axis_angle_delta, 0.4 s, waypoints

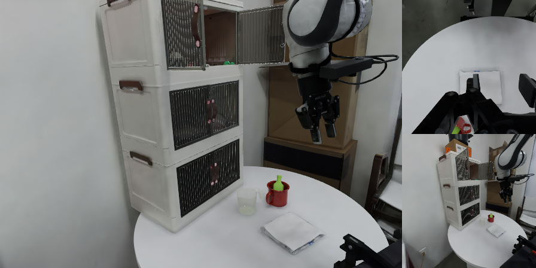R 383 -47 396, -21 -13 -97, -2 99 -13, 50. Camera 1 491 596, 86 -42 -29, -45 -89 -6

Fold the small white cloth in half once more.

position: 5.9 -5.0 -15.1; rotation: 0.52 -0.82 0.24 8.0; gripper: 5.0
